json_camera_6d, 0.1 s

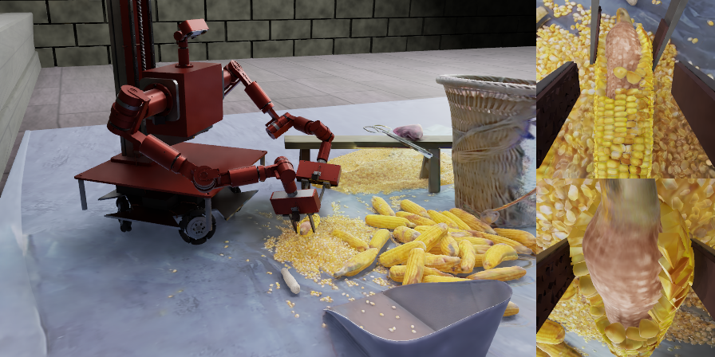R 136 186 1852, 30 78 55, -92 8 39, 60. L 161 93 1894, -27 86 -44, -94 -13 31, 53. Camera 904, 0 -94 -34
{"right": {"position": [0.136, 0.186, 1.852], "rotation": [-0.261, 0.617, -0.742, -0.918, 0.079, 0.389], "gripper": 0.060}, "left": {"position": [0.161, 0.093, 1.894], "rotation": [-0.203, -0.501, -0.842, -0.942, -0.134, 0.306], "gripper": 0.053}}

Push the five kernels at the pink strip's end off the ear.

{"right": {"position": [0.135, 0.185, 1.853], "rotation": [-0.318, 0.631, -0.707, -0.903, 0.025, 0.429], "gripper": 0.019}, "left": {"position": [0.167, 0.057, 1.912], "rotation": [-0.215, -0.475, -0.853, -0.943, -0.128, 0.308], "gripper": 0.073}}
